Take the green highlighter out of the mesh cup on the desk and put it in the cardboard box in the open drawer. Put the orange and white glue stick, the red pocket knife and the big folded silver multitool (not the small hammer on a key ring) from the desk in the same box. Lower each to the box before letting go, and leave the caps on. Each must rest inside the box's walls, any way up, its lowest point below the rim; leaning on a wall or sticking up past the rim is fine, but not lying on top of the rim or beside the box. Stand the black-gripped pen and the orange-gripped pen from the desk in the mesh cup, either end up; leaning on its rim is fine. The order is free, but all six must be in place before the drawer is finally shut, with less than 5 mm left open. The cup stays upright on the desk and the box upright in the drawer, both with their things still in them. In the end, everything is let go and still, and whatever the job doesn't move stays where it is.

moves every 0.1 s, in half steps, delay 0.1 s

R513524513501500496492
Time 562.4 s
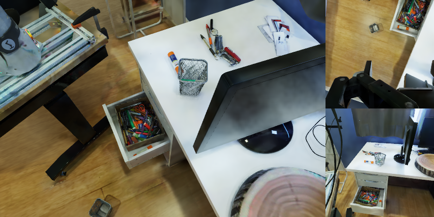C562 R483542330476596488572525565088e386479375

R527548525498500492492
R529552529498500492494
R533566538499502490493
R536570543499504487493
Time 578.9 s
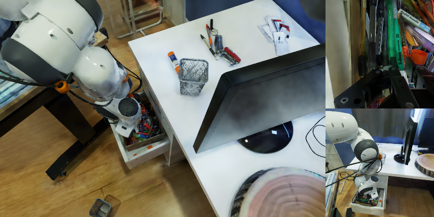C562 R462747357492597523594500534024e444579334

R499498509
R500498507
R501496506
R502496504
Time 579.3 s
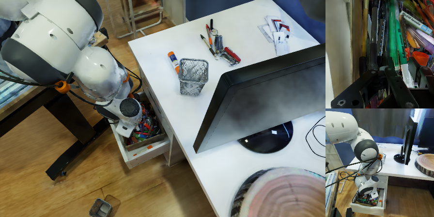C562 R462748357490597524593501536029e444579334

R501496503
R502498501
hold
hold
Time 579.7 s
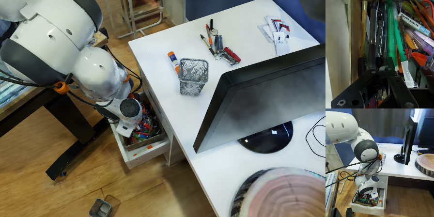C562 R462747358491596525594500535029e444579333

hold
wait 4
R497468501
R497434501
R492388497
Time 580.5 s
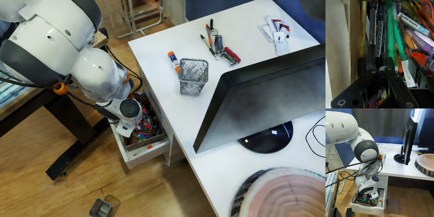C562 R462747358491596525594500535029e444577333

R488348492
R483322486
R480354490
R473350490
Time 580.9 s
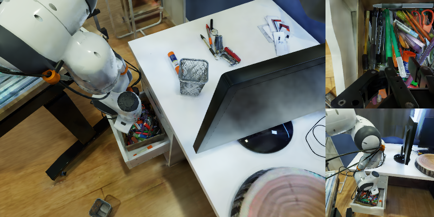C562 R462734358491596526593500536029e445566331

R472346491
R471332493496504499500
R477318492494506498509
R481356492494506498509
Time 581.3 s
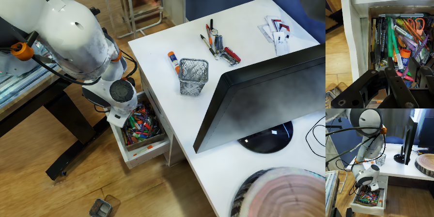C562 R460713356490596526593500536030e443545329

R482352495493508500506
R483348496493512500500
R487332498493516500500
R489316498493516500500
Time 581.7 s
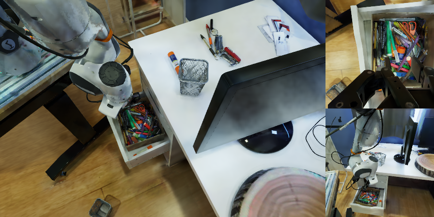C562 R459695356492597524594499534037e437526332

R487356494492514502500
R486352493492514502500
R489350495490514501500
R497336501490516501500
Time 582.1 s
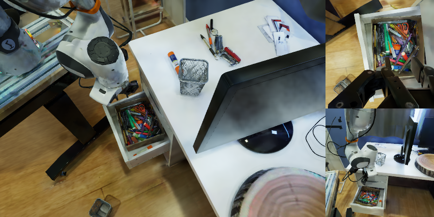C562 R459675356494597523595499530037e426507337

R518330509487518498500
R532330516484520499500
R546364525483520501509
R556398532483518501510
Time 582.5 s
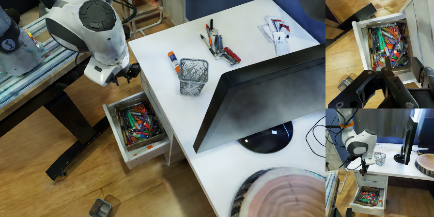C562 R464654359496598522597499523038e413492347

R561428535484518499507
R552454527488514500500
R565470533491514499500
R577480536493512500500
